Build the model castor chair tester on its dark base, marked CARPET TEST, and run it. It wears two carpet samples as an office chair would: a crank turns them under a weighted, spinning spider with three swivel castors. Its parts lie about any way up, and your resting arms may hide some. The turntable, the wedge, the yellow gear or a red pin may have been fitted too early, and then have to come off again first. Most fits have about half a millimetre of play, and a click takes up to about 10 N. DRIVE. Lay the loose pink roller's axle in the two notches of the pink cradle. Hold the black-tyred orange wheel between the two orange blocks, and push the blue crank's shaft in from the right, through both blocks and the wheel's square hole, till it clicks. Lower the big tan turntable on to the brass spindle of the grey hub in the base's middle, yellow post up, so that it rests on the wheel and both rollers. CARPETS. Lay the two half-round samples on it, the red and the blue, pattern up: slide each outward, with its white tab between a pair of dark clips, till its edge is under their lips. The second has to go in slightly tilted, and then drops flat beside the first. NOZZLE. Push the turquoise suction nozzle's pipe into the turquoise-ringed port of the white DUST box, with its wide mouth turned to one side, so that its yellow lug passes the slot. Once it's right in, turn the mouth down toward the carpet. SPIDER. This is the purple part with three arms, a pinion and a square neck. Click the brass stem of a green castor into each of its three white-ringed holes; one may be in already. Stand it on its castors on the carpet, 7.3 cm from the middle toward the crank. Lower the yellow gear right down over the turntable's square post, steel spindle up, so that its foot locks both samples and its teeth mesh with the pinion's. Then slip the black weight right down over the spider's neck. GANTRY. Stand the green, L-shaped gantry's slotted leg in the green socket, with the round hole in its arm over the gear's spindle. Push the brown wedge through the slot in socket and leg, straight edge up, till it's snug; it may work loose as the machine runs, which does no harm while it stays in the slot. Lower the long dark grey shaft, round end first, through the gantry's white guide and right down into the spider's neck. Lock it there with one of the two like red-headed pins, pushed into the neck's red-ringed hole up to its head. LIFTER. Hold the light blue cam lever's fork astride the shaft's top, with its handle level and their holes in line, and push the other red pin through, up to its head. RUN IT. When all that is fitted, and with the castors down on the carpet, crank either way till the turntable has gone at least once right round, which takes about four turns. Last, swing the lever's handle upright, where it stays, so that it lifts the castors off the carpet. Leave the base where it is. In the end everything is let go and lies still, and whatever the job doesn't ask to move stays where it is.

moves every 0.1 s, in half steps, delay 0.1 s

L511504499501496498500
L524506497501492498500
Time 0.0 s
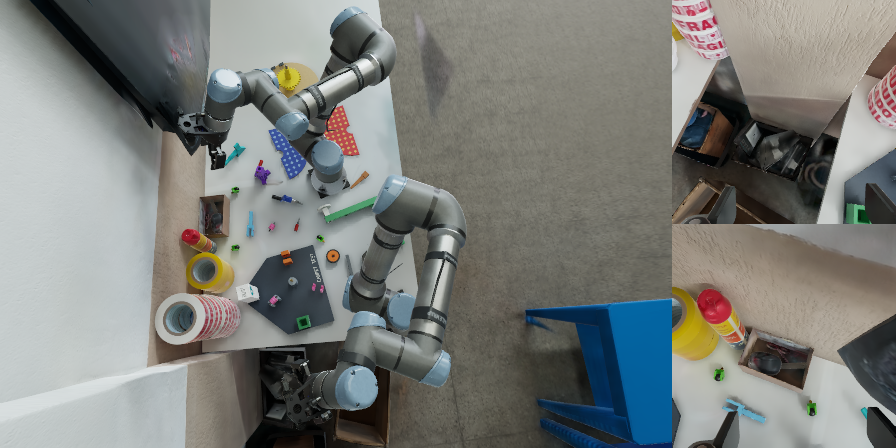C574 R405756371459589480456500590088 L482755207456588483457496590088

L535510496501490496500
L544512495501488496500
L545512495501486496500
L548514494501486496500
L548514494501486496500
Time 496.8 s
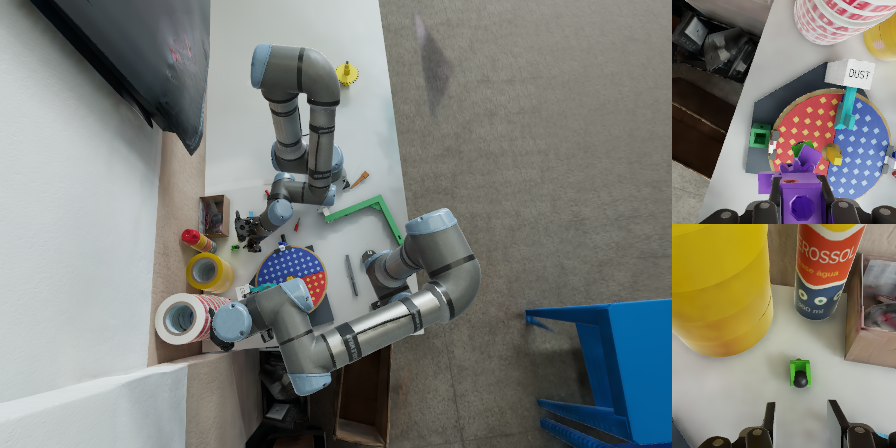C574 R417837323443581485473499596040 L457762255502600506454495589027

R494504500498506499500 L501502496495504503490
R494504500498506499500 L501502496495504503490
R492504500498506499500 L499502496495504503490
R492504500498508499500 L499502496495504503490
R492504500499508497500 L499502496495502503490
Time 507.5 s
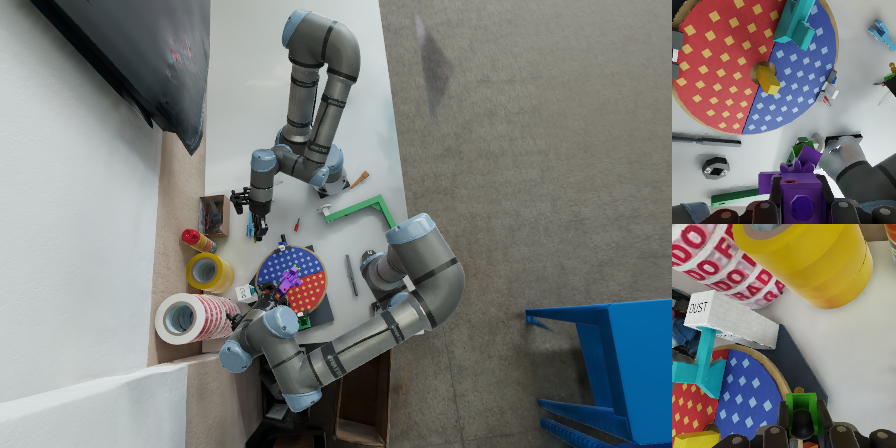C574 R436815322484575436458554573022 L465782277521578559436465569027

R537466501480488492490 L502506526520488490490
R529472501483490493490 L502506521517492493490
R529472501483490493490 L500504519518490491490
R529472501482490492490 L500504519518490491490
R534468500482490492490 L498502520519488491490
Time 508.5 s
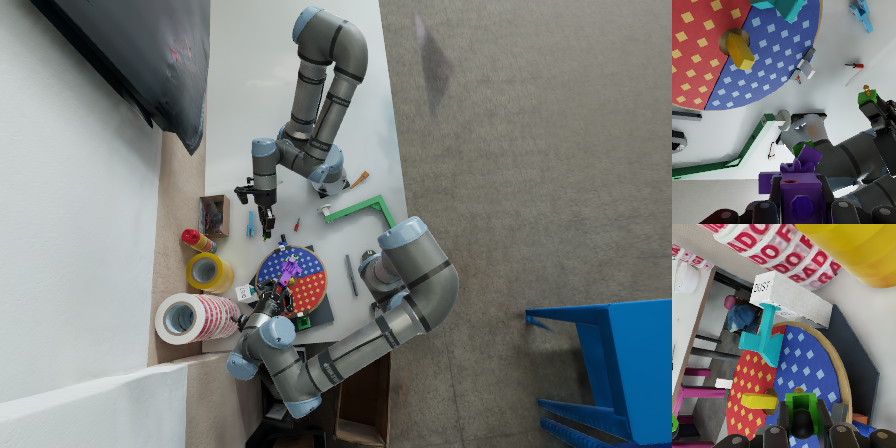C574 R445806322497562422457570557022 L465783283519564574427459554027

R529468501482490492490 L495500517518488491490
R532464499480490490490 L494500519520486490490
R532464499478490489490 L492500518520486490490
R532462499478490489490 L493498517520486490490
R530460499478490489490 L491498516520486490490
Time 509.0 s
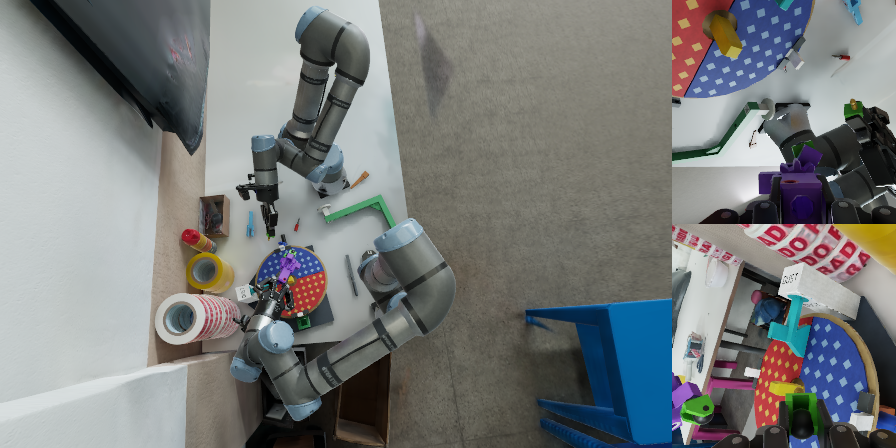C574 R450801322505554416457577547022 L464783286517556581421458545027

R530458499478490489490 L489498515520486490490
R528458498478490489490 L489496515520484490490
R527458500478490489490 L489496515519484491490
R525458500478490489490 L488496513518484491490
R523456499478490489490 L486496510518484491490
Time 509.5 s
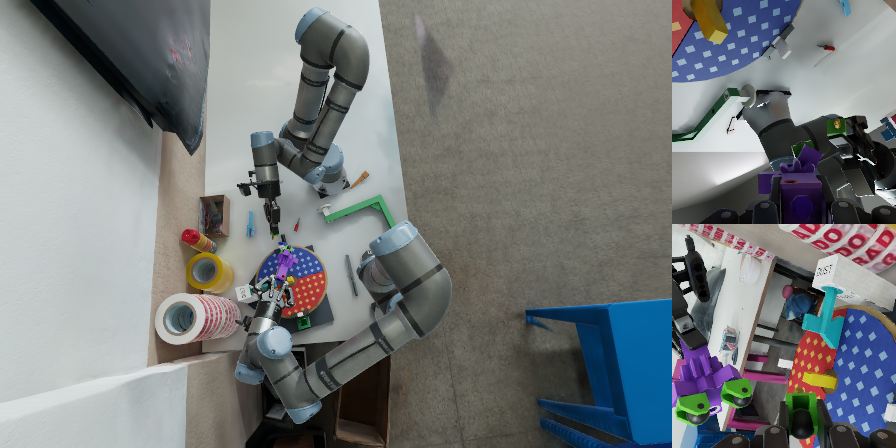C574 R454794322512543411460584535022 L463782288513546588416458534027

R522456496478490489490 L486496510518484491490
R522454496478490489490 L484496510518484489490
R520452496478490489490 L485496508518484489490
R516460497483494493490 L487498507515488492490
R513464493484494491490 L488498505515488492490
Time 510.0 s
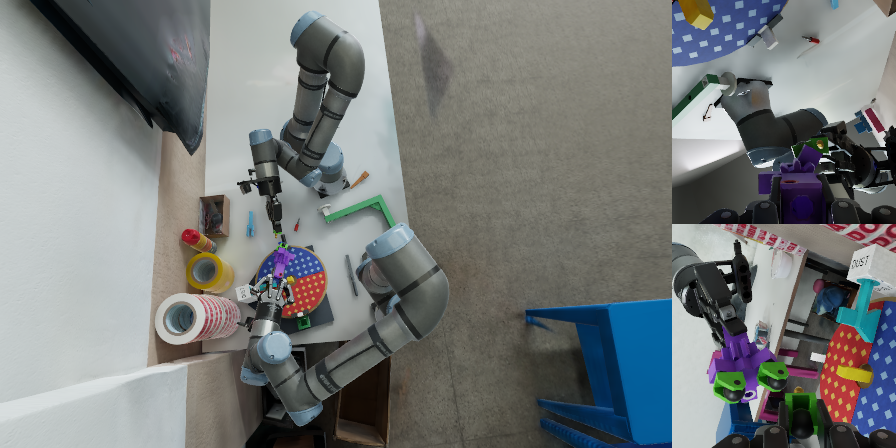C574 R458789321518533407463590525022 L461782290508539592412459525027

R512466489486496491490 L486498504515488492490
R511466487486496491490 L486498504515486492490
R509466486486496491490 L486498504513486492490
R509468486487496494490 L486498504513486493490
R509470486487496494490 L487498502511488493490
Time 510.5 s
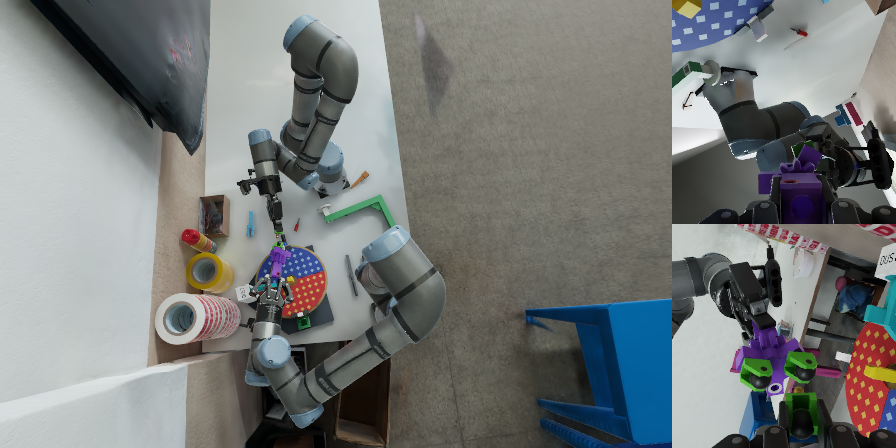C574 R460783320522524405467593516022 L459781290502531595409462515027

R507474485489496494490 L489498503511490493490
R506480489491496495490 L491498501508492494490
R504486487495498496490 L491498501508492494490
R502492486 L491500501508492496490
R501496484 L491500501508492496490
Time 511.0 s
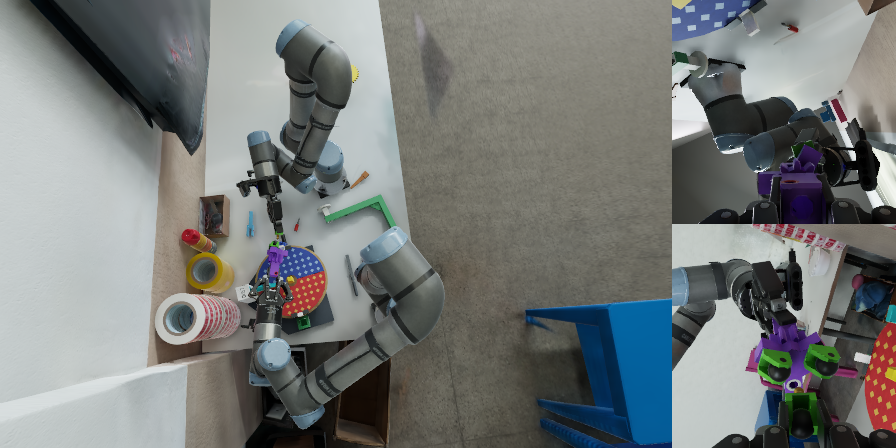C574 R461779318525518405469595510022 L457781291498526597407464508027

R499498483 L492500500508492496490
R499498483 L492500500508494496490
R501498484 L492500500508494496490
R500498485 L492500500506494495490
R500498487 L494500500506494495490
